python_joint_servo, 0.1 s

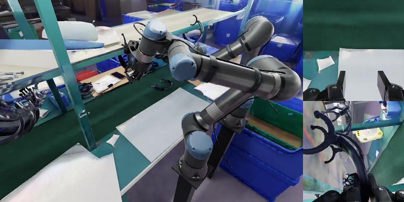R joints -64 -96 -126 36 119 93, 514 2 412, 56 83 -9, -15 -1 -99, 13. L joints -45 -54 -111 -84 70 39, 380 309 421, 48 -2 -88, 0 -100 3, 42. Camera -170 732 842, 56 -55 -63, -70 -72 0
right.servo_j([-1.115, -1.674, -2.205, 0.634, 2.085, 1.625])
right.gripper.move(0.013)
left.servo_j([-0.794, -0.950, -1.935, -1.468, 1.215, 0.688])
left.gripper.move(0.042)

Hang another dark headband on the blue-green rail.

right.servo_j([-1.151, -1.786, -2.121, 0.717, 2.118, 1.573])
right.gripper.move(0.000)
